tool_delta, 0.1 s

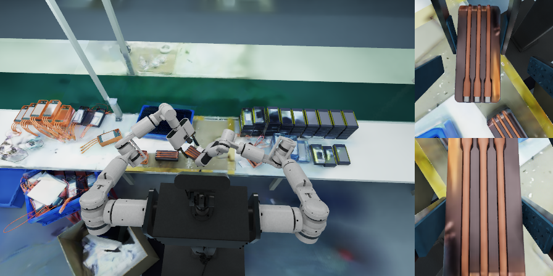R -50 1237 607, -40 87 30, 59 0 81, 67. L -91 1187 624, 40 87 -29, -58 -1 -81, 94. Camera 1349, 0 86 51, 100 0 0

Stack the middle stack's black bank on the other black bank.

R505496499501501498460 L500500500500500500501
